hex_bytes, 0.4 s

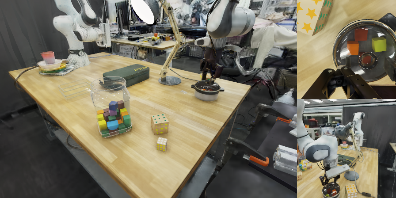R 295 305 727, -1 100 0, 31 0 -95, 58. Camera 395, -1 49 87, 100 2 0

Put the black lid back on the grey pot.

7FE7F54CD80380F7FF00E
